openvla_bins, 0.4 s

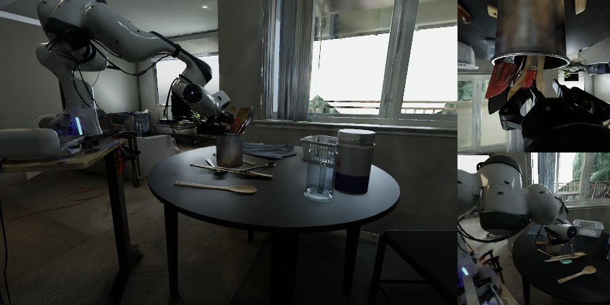R -18 -145 1098, 31 17 93, -94 -8 33, 47. Camera 325, 0 -97 -24

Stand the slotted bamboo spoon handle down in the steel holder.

117 95 86 129 127 128 217
